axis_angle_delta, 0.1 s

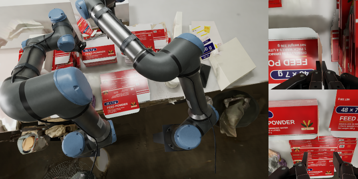R 597 81 239, -34 -2 -94, 7 -100 0, 44. L 576 310 126, 0 -1 -100, -6 100 -1, 3. Camera 6 -18 979, 32 -2 -95, -6 -100 0

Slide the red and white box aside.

right rotation: 0.17 0.98 -0.07 0.1; gripper: 4.4
left position: 0.0 0.0 0.0; rotation: 0.05 0.56 -0.83 0.1; gripper: 0.0
